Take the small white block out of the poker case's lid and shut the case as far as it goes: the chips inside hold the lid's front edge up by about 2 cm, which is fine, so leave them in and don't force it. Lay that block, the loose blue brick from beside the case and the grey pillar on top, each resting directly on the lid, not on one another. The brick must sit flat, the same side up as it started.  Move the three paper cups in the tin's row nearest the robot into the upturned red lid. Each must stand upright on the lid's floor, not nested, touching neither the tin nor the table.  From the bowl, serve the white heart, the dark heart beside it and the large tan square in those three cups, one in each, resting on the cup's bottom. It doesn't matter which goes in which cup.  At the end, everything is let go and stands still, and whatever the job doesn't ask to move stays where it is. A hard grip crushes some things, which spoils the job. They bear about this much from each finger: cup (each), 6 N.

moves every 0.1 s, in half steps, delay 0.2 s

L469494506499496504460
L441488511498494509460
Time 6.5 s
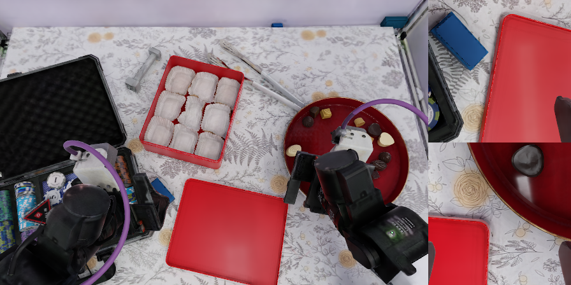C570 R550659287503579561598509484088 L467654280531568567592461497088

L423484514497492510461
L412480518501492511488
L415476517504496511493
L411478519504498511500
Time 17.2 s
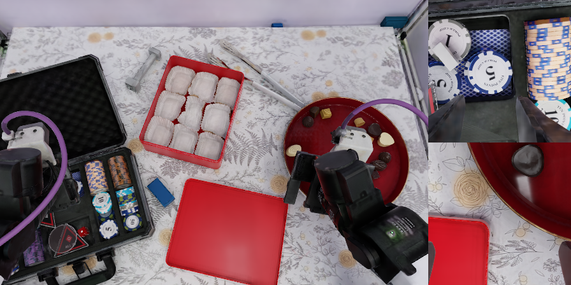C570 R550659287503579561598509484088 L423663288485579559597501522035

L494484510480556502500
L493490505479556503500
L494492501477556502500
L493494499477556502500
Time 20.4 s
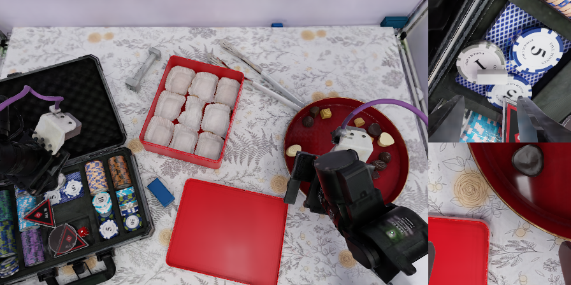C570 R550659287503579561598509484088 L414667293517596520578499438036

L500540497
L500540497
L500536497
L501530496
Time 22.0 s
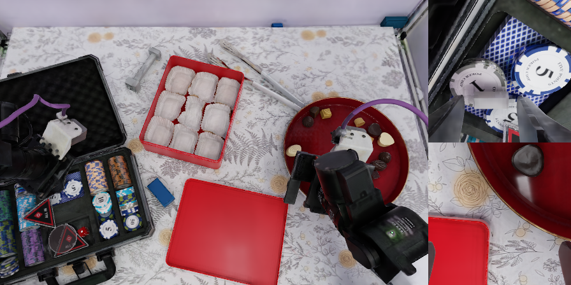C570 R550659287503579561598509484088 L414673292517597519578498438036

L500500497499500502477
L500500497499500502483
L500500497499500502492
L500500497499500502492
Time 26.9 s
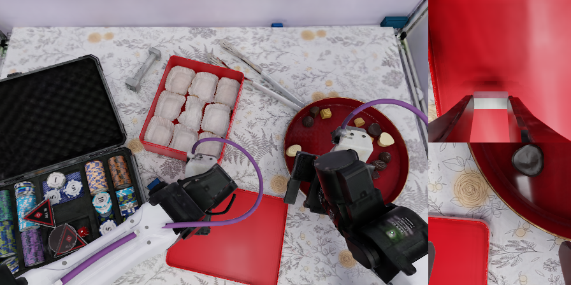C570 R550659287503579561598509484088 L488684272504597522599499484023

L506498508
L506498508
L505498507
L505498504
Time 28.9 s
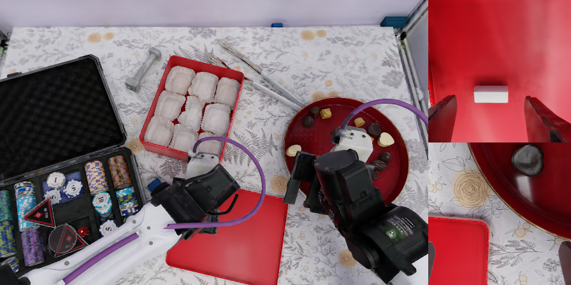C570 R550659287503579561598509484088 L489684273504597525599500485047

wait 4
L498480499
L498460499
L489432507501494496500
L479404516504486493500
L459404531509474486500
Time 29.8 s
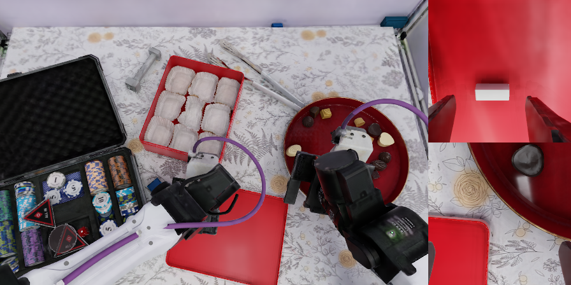C570 R550659287503579561598509484088 L489683273504597525599500485047

L440416544510462482500
L426436551511454481500
L423454548508452481500
L426466542508452481500
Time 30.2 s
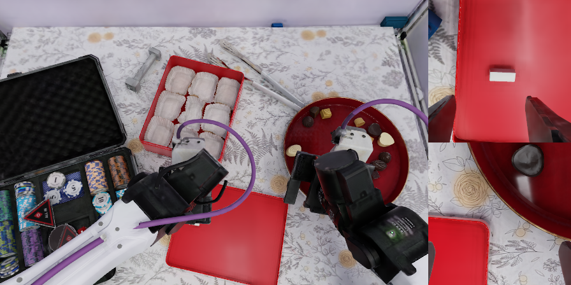C570 R550659287503579561598509484088 L485670279508595531600493495047

L432468544510452479500
L436464551512452476500
L439460554515452473500
L439460554515452473500
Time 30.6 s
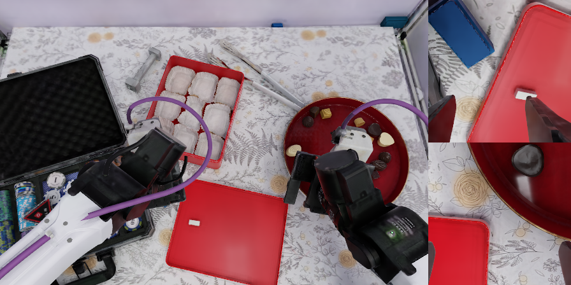C570 R550659287503579561598509484088 L473665286506593537597486519047

L441460552516454472500
L442460553516454472500
L442460553516454472500
L443460556516454472500
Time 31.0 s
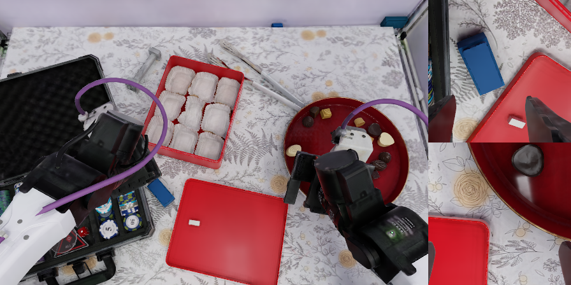C570 R550659287503579561598509484088 L463660295505589545588475540047

L443458556516454472500
L444454558517454470500
L444448560519454471500
L445440563522454471500
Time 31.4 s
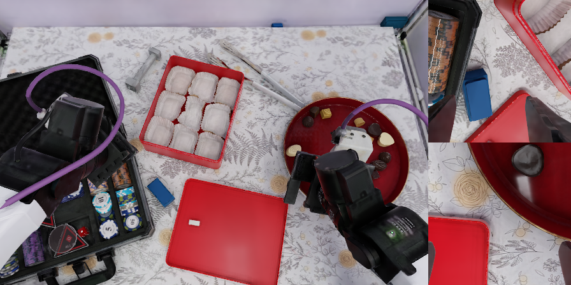C570 R550659287503579561598509484088 L453656302502586550573464558047

L445434569524454471500
L442430572527452471500
L442432572526452472500
L441436571526452472500
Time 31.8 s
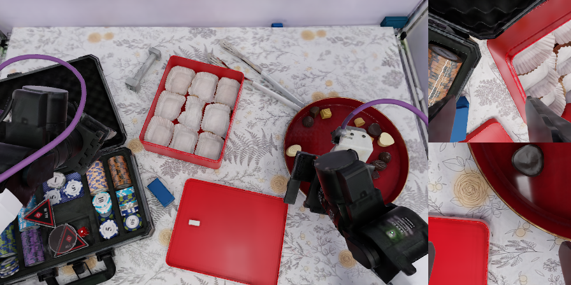C570 R550659287503579561598509484088 L443652310498583555554455571047

L440438572523454472500
L437446572523452472500
L436452574520452473500
L435454571520452473500
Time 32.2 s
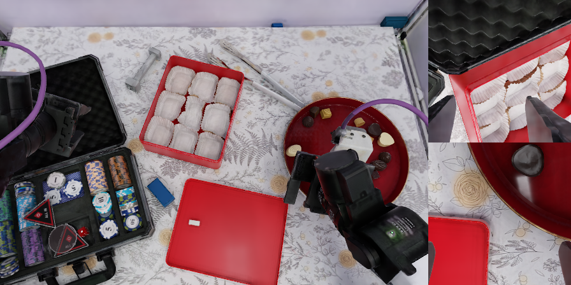C570 R550659287503579561598509484088 L433644318492578562531443576048

L434450573521452475500
L451460555518464481500
L450462550516466484500
L454468542514468486500
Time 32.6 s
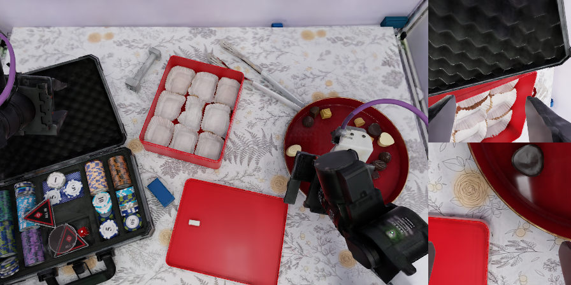C570 R550659287503579561598509484088 L424638327487575565507436576048

L449466546513468487500
L455476535511474491500
L462488530509478492500
L468500526505482494500
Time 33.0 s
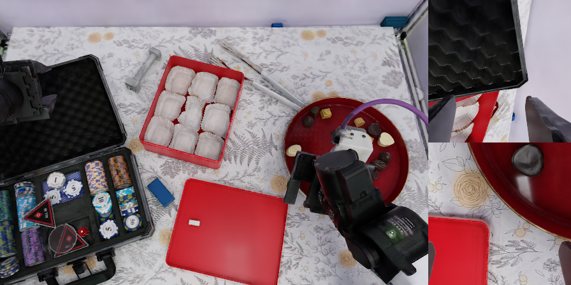C570 R550659287503579561598509484088 L419634332483573567492432573048

L470502527507486495500
L468502528508486496500
L468496528508488496500
L471494528510488498500
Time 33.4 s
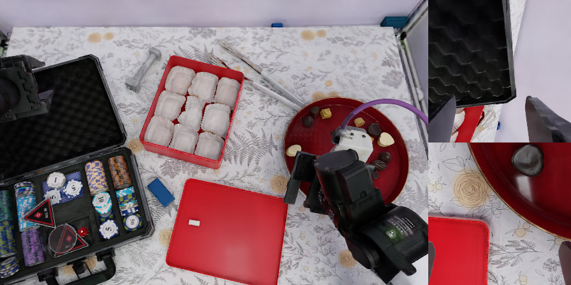C570 R550659287503579561598509484088 L417636335481573565485432572048

L473496529510488498500
L474494528510490498500
L478490523508492499500
L479488519508494499500
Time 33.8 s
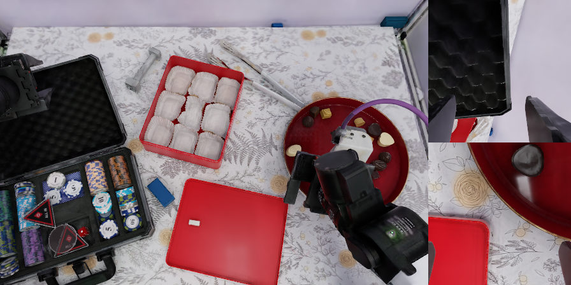C570 R550659287503579561598509484088 L415637336480573565481432571048

L480486517507494501500
L482484516509494502500
L482486516509494502500
L483488514507496501500
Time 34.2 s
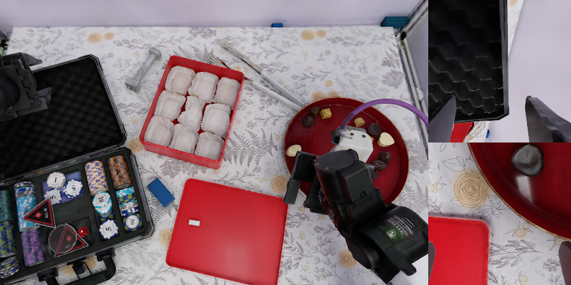C570 R550659287503579561598509484088 L414638337479573565480432570048

L489492509
L495496506
hold
hold
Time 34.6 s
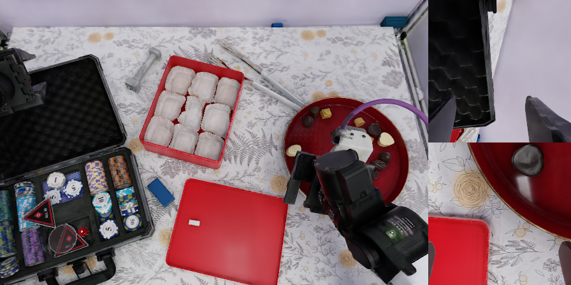C570 R550659287503579561598509484088 L412636339477571567479429567048

hold
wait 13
R479482506507486501500 L497518513500500500493
R461462512516472503500 L493536528500500500493
R443444518522458505500 L489550538500500500486
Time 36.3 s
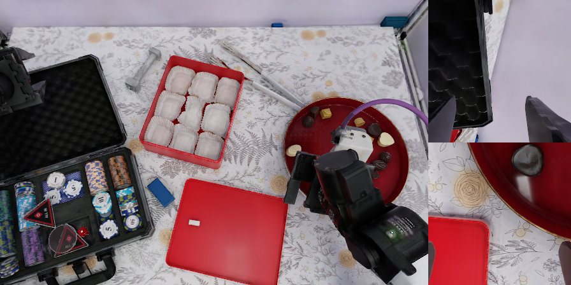C570 R550659287503579561598509484088 L412636339477570567479429567047

R428426523529448509500 L487558544500500500486
R422414528534444510500 L487536531503500500486
R418408533536444510500 L489512519504500501486
R413408532536442510500 L489494509506500499486
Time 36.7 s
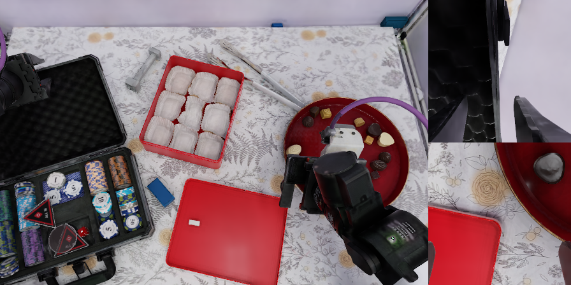C570 R545656288492576564599510499088 L411644344477572566478431569030

R412412531536442510500 L492492506504500501486
R410416529538442511500 L492494504503500500489
R407420530538440511500 L492496504503500500492
R406426528538440511500 L493498499500500500494
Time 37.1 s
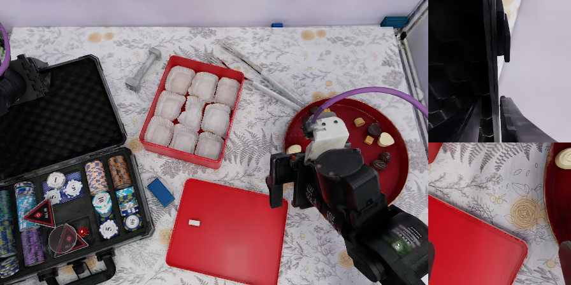C570 R535647291474568569596512525088 L411645345477571567478430568010

R405430530538440511500 L494500498500500500495
R406434528538440511500 L493500499500500500495
R406438525538440511500 L494500498500500500495
R403438526539438512500 L496490492503500503494
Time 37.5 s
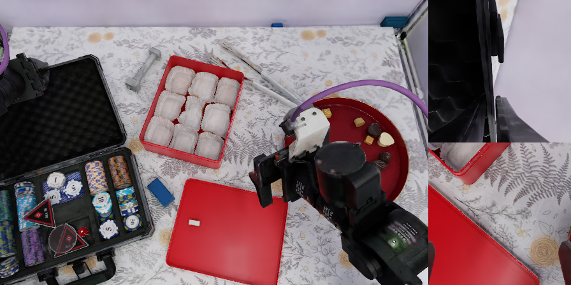C570 R525642294455558568587510548088 L411644346478571567478429567007

R401438524541438513500 L500482484509500505494
R400440523541438513500 L504462467516500508494
R401440522542438515500 L511444449527500512494
R402440520542438515500 L518428429531500516494
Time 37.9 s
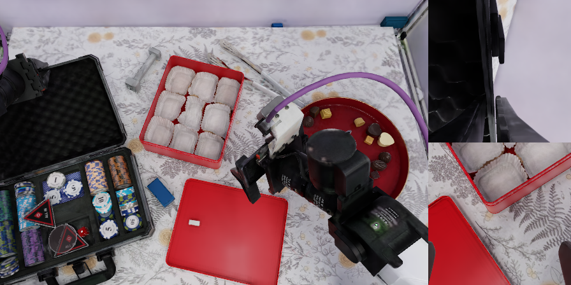C570 R515639298438550561572506569088 L411644346478570568478428566007

R405442517540440515500 L522424417533498517494
R422444513535450514500 L517442430524496515495
R424446510535452514500 L517454430526494516495
R424448507535450514500 L517460430527494517514
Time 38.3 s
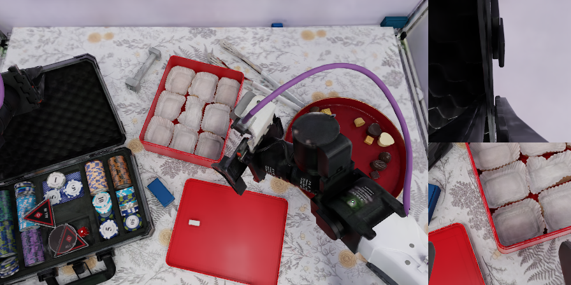C570 R504637301423541549554500584088 L414635337478557579481418554006

R432450506532456511500 L514466436526494516495
R430454506532454511500 L515466426526494516495
R428456502532452511500 L525464430531496516493
R433456502529456512500 L530472442527498515500
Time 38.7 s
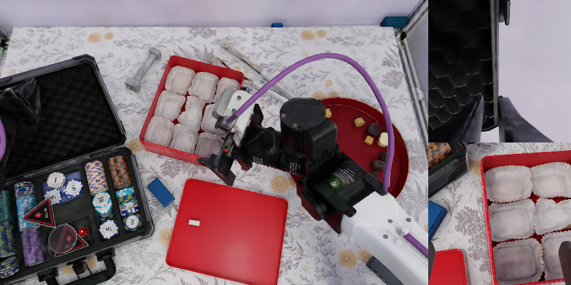C570 R496635304414534538538493592088 L415629327473546585485411543005

R500500500500500500500 L500500500500500500500
R500500500500500500500 L500500500500500500500
R504498498 L501514506
R497488497 L516514484
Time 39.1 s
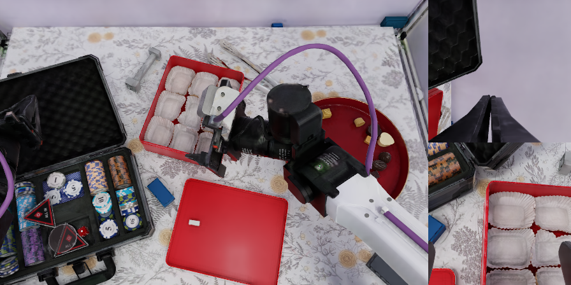C570 R491635306410531530527487595088 L417627320471538588488407535000

R498486499 L517498486
R498486499 L519500490
R498486499 L518506491
R497486497 L515506492
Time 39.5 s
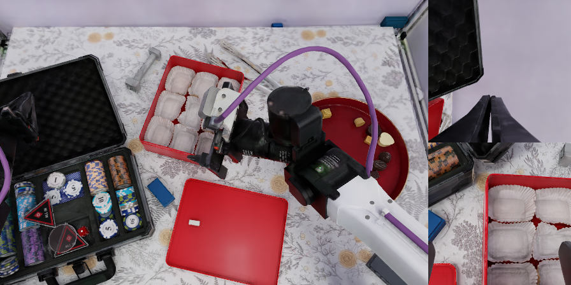C570 R491635306410532531528488595088 L415628320470539587487408536000

R497486497 L512504495
R498486499 L507502498
R498486499
R498486499
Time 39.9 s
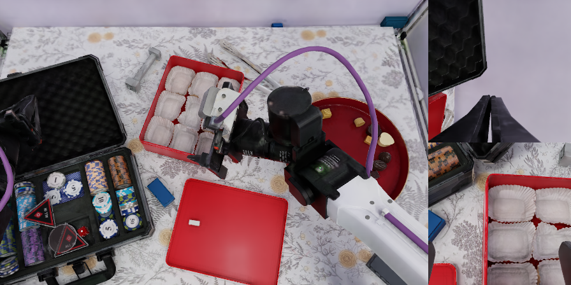C570 R491635306410532531528488595088 L417628319471539588488408537000

R497488497
R497488497 L495514527490500497540
R498488499 L491524555481502495540
R498488499 L488530571475502492539
R498490499 L486530582472502490510
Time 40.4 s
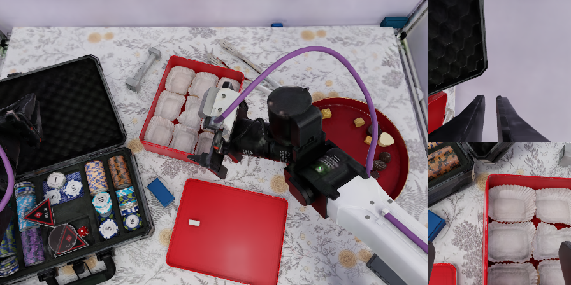C570 R491635306410532531528488595088 L417629320472540587488408538023

R498492499 L478530576471500488506
R500496500 L477522562473498488500
L477528549469498487500
L478534536463496485500
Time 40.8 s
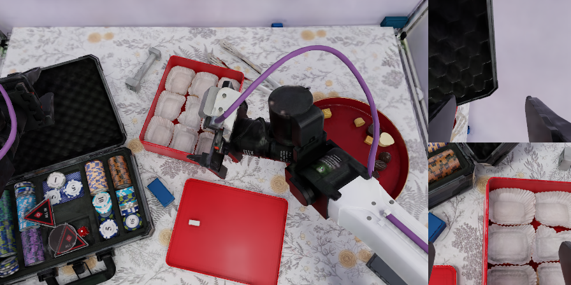C570 R491634305410531530528487595088 L417634333475552581486415551047

L481526523470496486500
L479532519475496489500
L482538509479496490500
L482532516484494492500
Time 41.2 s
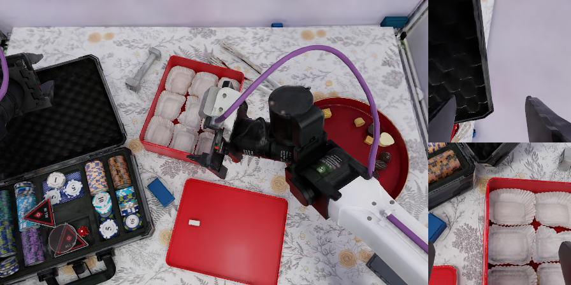C570 R491634305410531530528488595088 L415637340478564574483423561047

L482522516488494493500
L482516516494494495500
L480512515495494496500
L479510519498494496500
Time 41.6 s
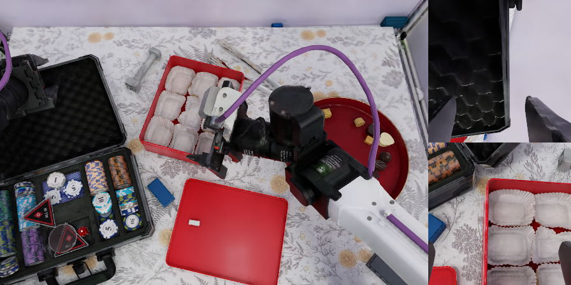C570 R491634305410530530528487595088 L415642341480570569481429567047

L478512520500494497500
L476514522500494497500
L478508520501494498500
L479502522503494497500
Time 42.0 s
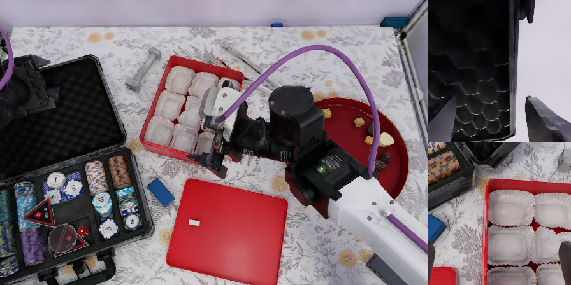C570 R491634305410530530528487595088 L415644341480571567481430569047

L480496520504494498500
L482490519505494497500
L482490519505494497500
L482490519507494498500
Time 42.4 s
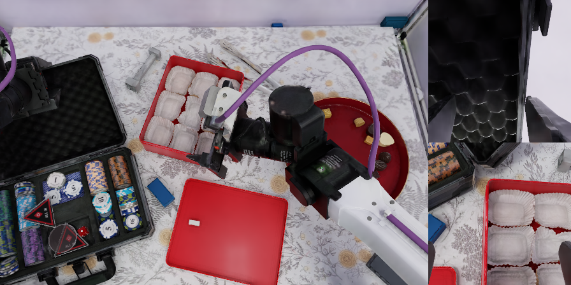C570 R491634305410530530528487595088 L415646341481572566481431570047

L483490517506494499500
L488494511
L495496506
L497498503
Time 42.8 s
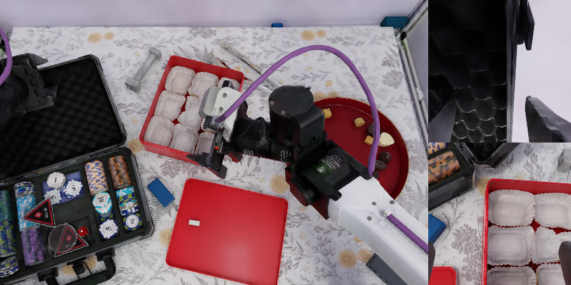C570 R491634305410530530528487595088 L413645343480571567479430568047

hold
hold
hold
L493502502
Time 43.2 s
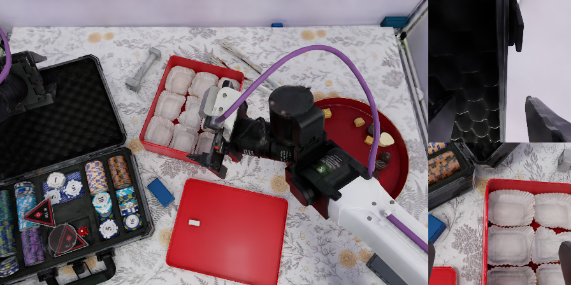C570 R491634305410530530528487595088 L412645344480571568478429567047

L488502505497498500500
L484502510
L482502509496496502500
L487506503495498503500
L493512496493498502500
L494516492493498502500
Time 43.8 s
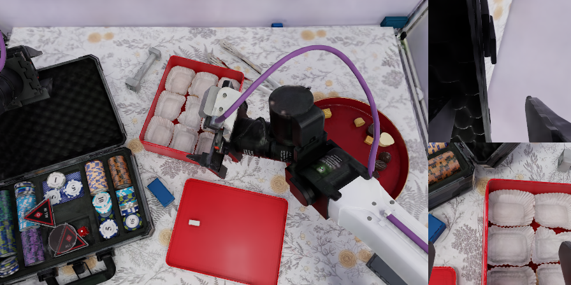C570 R491634305410530530528487595088 L410643346479570569478428566047

L495518491493498502500
L495518491493498502500
L495518491493498502500
L495518491493498502500
L495518491493498502500
L495516491493498502500
L495516491493498502500
L495516491493498502500
L495516491493498502500
L495516491493498502500
L496516489493498502460
L496516489493498502460
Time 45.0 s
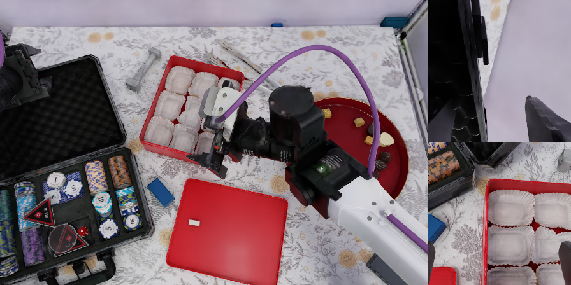C570 R491634305410530530528487595088 L410643347479570569478428566047

L498512493496500502464
L500502500500502500492
L501502498500502500494
L503502500500502500494
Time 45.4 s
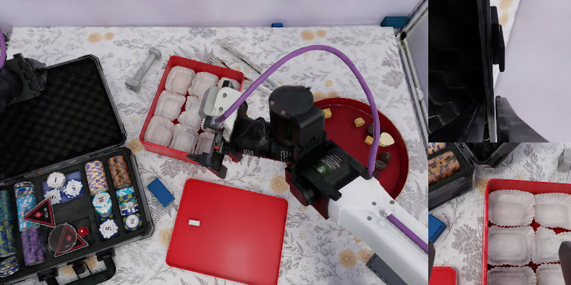C570 R491634305410530530528487595088 L410645345477572566477430568007

L501504498500502500494
hold
L504494493504502501494
L506486487509502502494
L511472475516502506494
L514458462522502508494
L521442444528502510494
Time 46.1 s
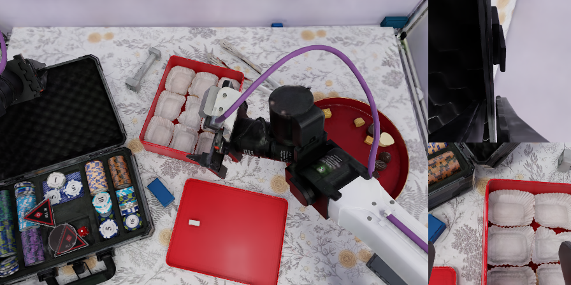C570 R491634305410530530528487595088 L410644345477569568477428566007

L524430431531500513494
L528428419531500513494
L532432412531500513494
L524452431521500510494
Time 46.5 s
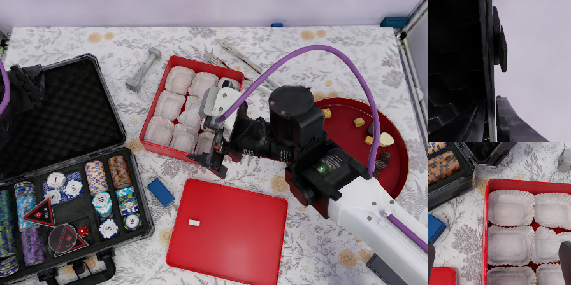C570 R491634305410530530528487595088 L411638340474555579482417552007

R485500503504490501500 L525460430521500510495
R471498504510480503500 L526470428521500510495
R468496504513478503500 L524474434521500510495
R457498508517472504500 L526474425521498510495
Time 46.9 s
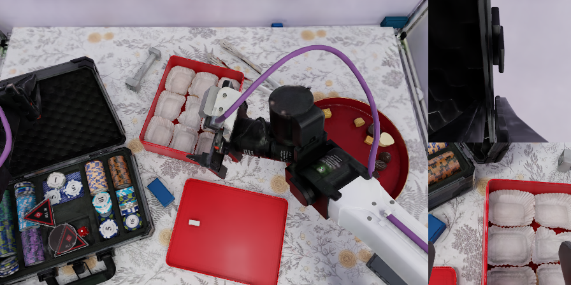C570 R491633305409530530527487595088 L415630330472541587486409539006

R452498507520466504500 L527482421521500510495
R455496504517468504500 L524486431516500508495
R451492503520464504500 L524488421518498510495
R447492498522462505500 L528494419518500510495
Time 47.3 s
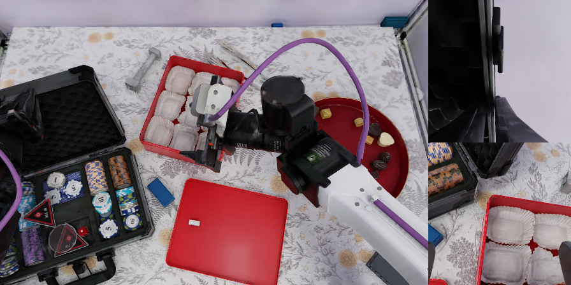C570 R486633307406527522517483597088 L418625319470527592491404525006

R454494496517468504500 L522498433515498507495
R451500493519464503500 L521502431515498507494
R448500490517462501500 L524508434515500507494
R439494496522456502500 L525510430516500508494
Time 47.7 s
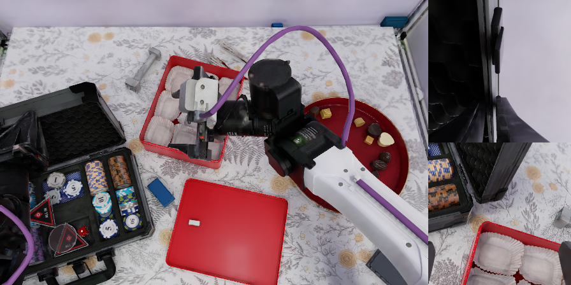C570 R480630309403522511505474596088 L422623308469515594494401514007

R435496493522454502500 L521514429515498507494
R435508485517454501500 L516514446510498506494
R434516482516454500500 L513514459508498506493
R430526475507466498500 L508510475
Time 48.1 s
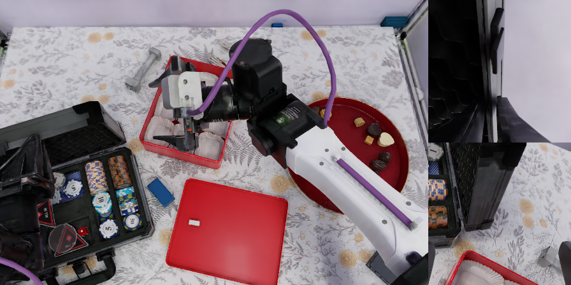C570 R472625312402518497490462592088 L425624298469503595498400503008

R425532471501476496500 L503504487
R426538467495486493500 L502502494
R431536471495490493500 L501502496
R441534480495496493500 L501502496
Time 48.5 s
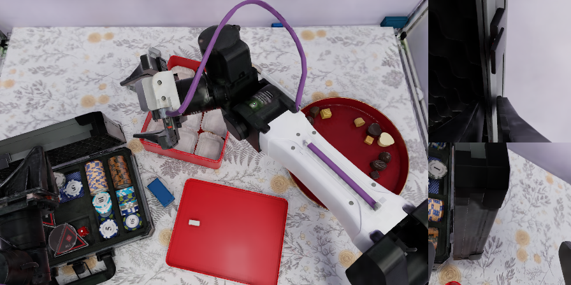C570 R463624311402517485479455587088 L427624294469499595499400499008

R464534493495500493500 L501502496
R472534500492504494500 L501502496
R473532501492504494500 L500502497
R470530498494502495500 L500504497
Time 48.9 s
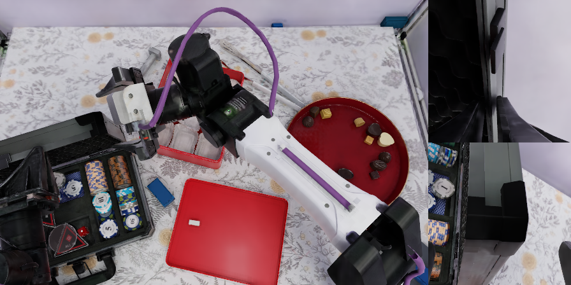C570 R453625307403517480474454585088 L427624294469499595499400499008

R467528496495502496500 L500506500
R470526496495502496500 L500506500
R470526498495502496500 L500504500
R472524500495502496500
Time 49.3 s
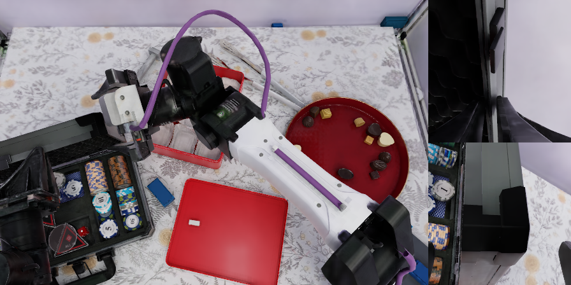C570 R451627306403518481475455586088 L427624294468499595500400499008

R476524501
R482524500495502496500
R484524500495502496500
R487522503
